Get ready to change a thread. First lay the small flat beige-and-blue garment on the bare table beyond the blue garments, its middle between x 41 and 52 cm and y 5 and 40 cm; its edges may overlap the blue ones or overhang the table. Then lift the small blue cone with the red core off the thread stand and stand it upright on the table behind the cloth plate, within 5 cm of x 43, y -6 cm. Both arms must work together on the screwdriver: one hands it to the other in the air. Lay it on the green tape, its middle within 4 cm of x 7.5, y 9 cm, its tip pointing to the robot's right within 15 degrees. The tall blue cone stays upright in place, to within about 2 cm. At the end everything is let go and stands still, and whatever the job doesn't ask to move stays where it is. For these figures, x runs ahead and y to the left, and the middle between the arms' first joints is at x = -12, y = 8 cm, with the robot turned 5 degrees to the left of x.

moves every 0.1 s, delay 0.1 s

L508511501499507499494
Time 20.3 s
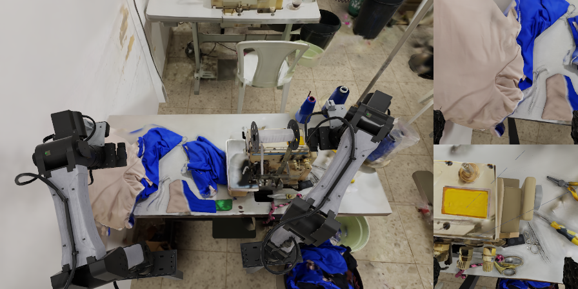C559 R581662351495590544600501509094 L418662336495589545599499512094

L517523503498513498494
L525531504498519497491
L531528505500524496493
L533523507503525495490
L533522507504526495493
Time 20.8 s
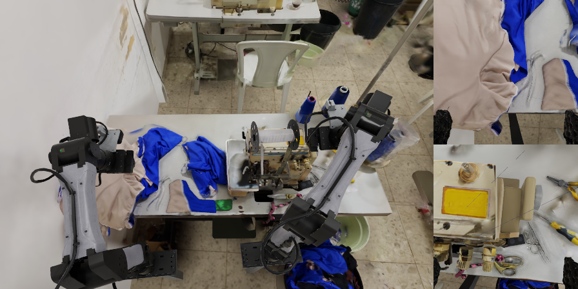C559 R581662351495590544600501509094 L423675337504593537600497498082

L534523507504526495491
L534524507504527494494
L534524507503527494490
L534525507503526493493
L535527508501526493490
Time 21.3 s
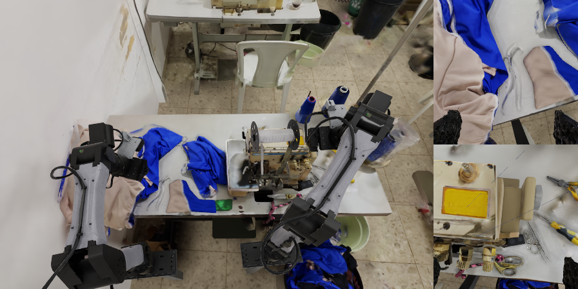C559 R581662351495590544600501509094 L433687338518593532595492470068

L535531507500526493493
L535531507500526493490
L535531506500526493494
L533528506500525492491
L530524504500523492493
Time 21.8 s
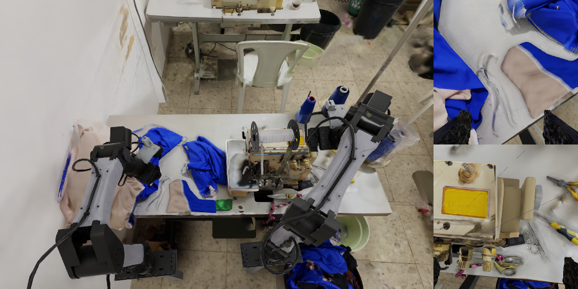C559 R581662351495590544600501509094 L443701341530593522582486445053

L526520502500519493500
L521511500500514494500
L519509499500512494494
L517508498499511494494
L517510497498511494500
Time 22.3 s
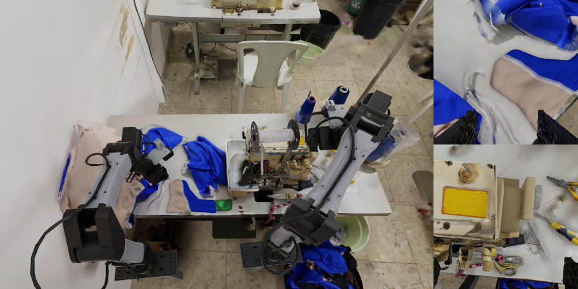C559 R581662351495590544600501509094 L449708343536592516571484431045

L517510496497510494500
L516509495497509494500
L516508494498508495500
L516507494497508495500
L515507494497508495500
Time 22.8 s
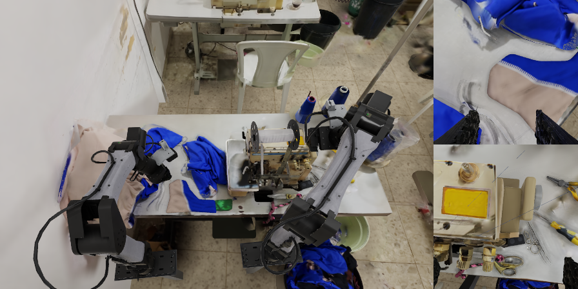C559 R581662351495590544600501509094 L451711344538592513565483426043

L513505494497506495500
L511502494498505495500
L510500494498504495500
L510500493497504495500
L510500492497503495500
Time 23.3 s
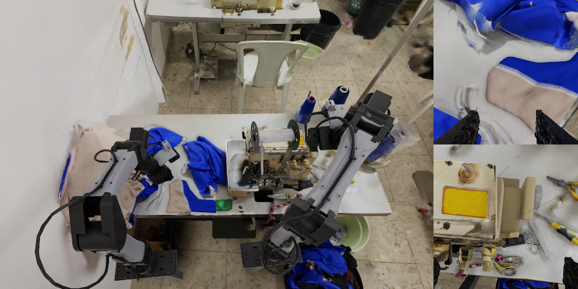C559 R581662351495590544600501509094 L452713345539591511563483424043

L510500492497503495500
L508500494498503496500
L505500495498502497500
L503501496498501498500
L501501496
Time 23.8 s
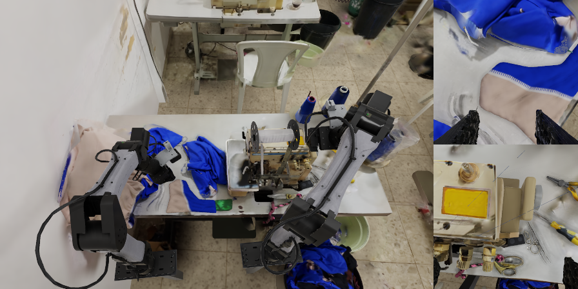C559 R581662351495590544600501509094 L455713344543590510560480422043

L500501496
L499501496
L499500497
L499500497
L499500498
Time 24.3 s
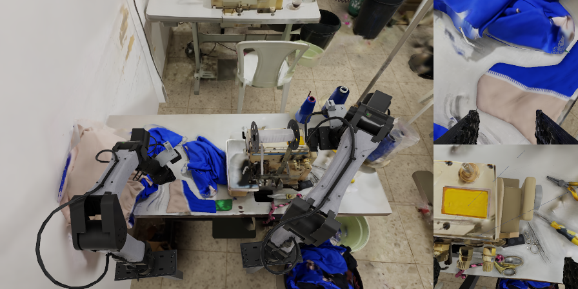C559 R581662351495590544600501509094 L455713344544589509559479422043

hold
hold
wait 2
L498513504
L497527507
L496538511
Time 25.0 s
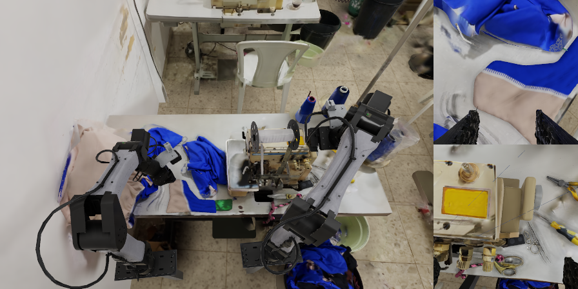C559 R581662351495590544600501509094 L455715342544590507559477423043

L496540518503500500500
L497532521506500500500
L497526522508500500500
L496520519508499500500
L496517518508499501500
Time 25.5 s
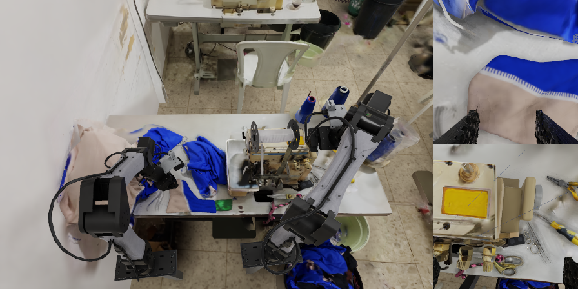C559 R581662351495590544600501509094 L455729343544590502558473423043

L496513516507499501500
L496510514506499501500
L496509513505499501500
L496509511505499501500
L496509510505499501487
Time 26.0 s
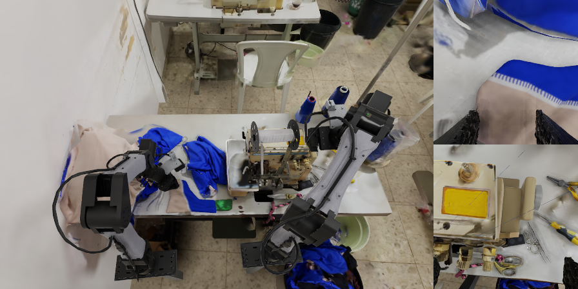C559 R581662351495590544600501509094 L455733344544590504558475423043

L496509510504499501487
L496509510504499501482
L496510510504499501488
L496508509504499501484
L496508507503499501489
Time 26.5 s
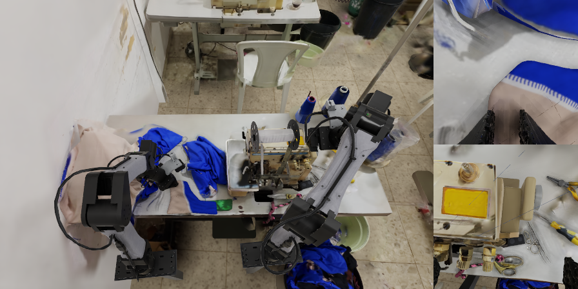C559 R581662351495590544600501509094 L455735345544589506558477422019

L496508505502499501493
L496508503
L496508503
L496507503
L496506502501500502490
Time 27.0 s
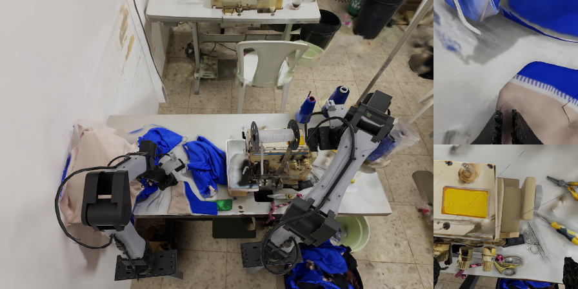C559 R581662351495590544600501509094 L455736346545589508558477422010

L496505501500500502490
L496505501500500502492
L496505501500500502492
L496505501500500502492
L496492500
L497477499
L498462495505500500492
L500448491510500497492
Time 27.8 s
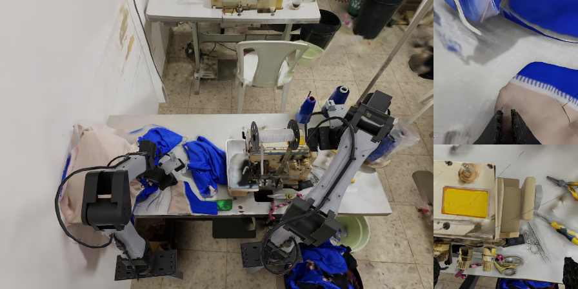C559 R581662351495590544600501509094 L455735346546589507558476422008

L502436488518501493492
L505435482521502489492
L506454485514502490492
L506470491508502493492
L506484497503502495492
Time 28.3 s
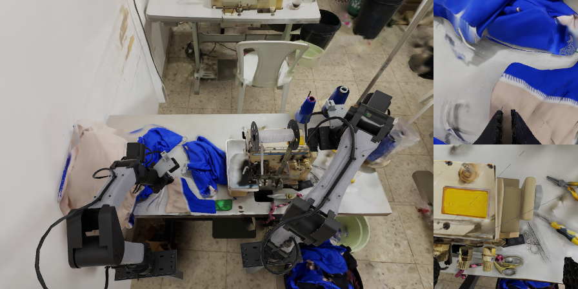C559 R581662351495590544600501509094 L455718342550583524557489419008

L505487498502501497492
L504488498502501497492
L504488498502501497492
L503488499502501497492
L502489500502500498492
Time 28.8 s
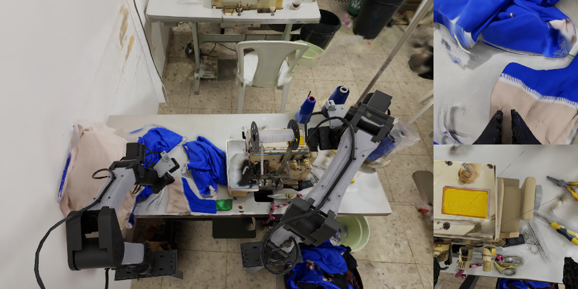C559 R581662351495590544600501509094 L456717341552582523556488418008

L501492502
L500494503
L500496504
L499497504
L499497504
L499497504
L499498504
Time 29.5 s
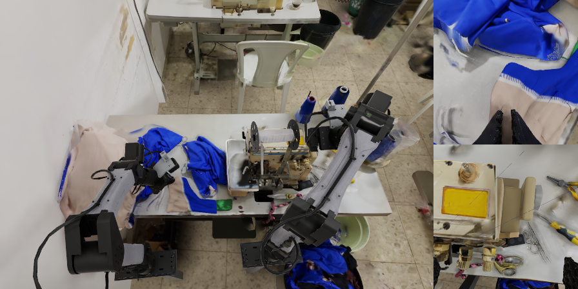C559 R581662351495590544600501509094 L456715340553581524555488418008

L499499502
hold
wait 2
L503489491502501501492
L505478481503502502492
L507470472503502502492
